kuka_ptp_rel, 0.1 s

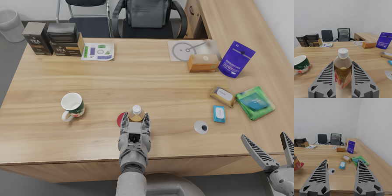R joints -128 3 9 -164 5 -17 6, 341 -265 246, 94 -1 -35, 0 -100 3, 119. L joints 88 -4 15 -147 13 48 0, 470 135 150, 88 -6 -47, -8 -100 -1, 68. Camera 183 145 773, 51 -8 -86, -6 -100 6

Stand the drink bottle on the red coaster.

L: PTP_REL {A1 -1.18, A2 -0.53, A3 -1.59, A4 0.91, A5 -0.76, A6 0.07, A7 -0.42}
L: GRIP(28.1)
